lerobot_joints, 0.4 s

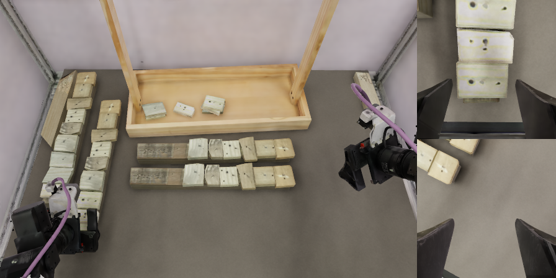R joints -18 73 65 -48 -31 -39, 312 -332 198, 60 35 -72, 51 -86 0, 80. L joints 18 39 20 -34 11 14, 181 340 58, 60 0 -80, 0 -100 1, 86. Camera -20 6 875, 51 1 -86, 1 -100 -1
{"right_j1.pos": -18.0, "right_j2.pos": 73.2, "right_j3.pos": 64.9, "right_j4.pos": -47.7, "right_j5.pos": -31.2, "right_j6.pos": -39.1, "right_grip.pos": 91, "left_j1.pos": 18.2, "left_j2.pos": 39.4, "left_j3.pos": 20.0, "left_j4.pos": -34.1, "left_j5.pos": 11.2, "left_j6.pos": 14.1, "left_grip.pos": 98}

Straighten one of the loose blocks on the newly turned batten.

{"right_j1.pos": -18.0, "right_j2.pos": 73.2, "right_j3.pos": 64.9, "right_j4.pos": -47.7, "right_j5.pos": -31.2, "right_j6.pos": -39.1, "right_grip.pos": 91, "left_j1.pos": 17.8, "left_j2.pos": 39.6, "left_j3.pos": 19.8, "left_j4.pos": -32.0, "left_j5.pos": 10.5, "left_j6.pos": 13.6, "left_grip.pos": 98}
